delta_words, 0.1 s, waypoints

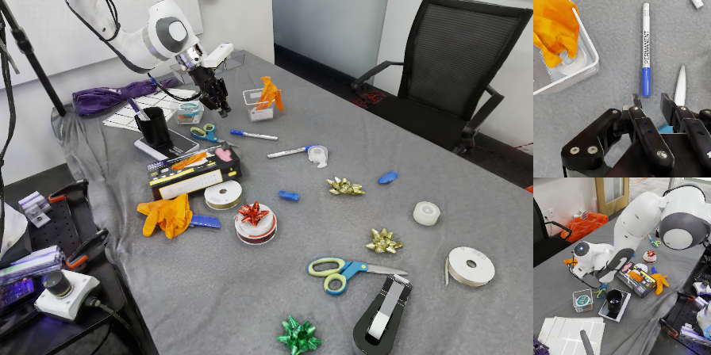R -166 529 908, 41 90 -14, -30 -1 -96, 30. Camera 611, -4 67 74, 100 6 0

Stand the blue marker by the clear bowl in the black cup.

R right 3 down 1 cw 1 tipright 1 close 1
